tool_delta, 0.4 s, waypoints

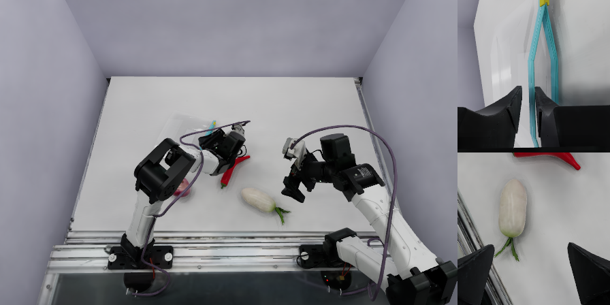R 184 791 367, -69 65 32, 42 0 91, 89. L -95 928 594, -33 40 85, 53 83 -19, 17. Camera 967, 0 86 50, 100 0 0

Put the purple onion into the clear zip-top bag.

R520479552497504502500 L508495496498499501483
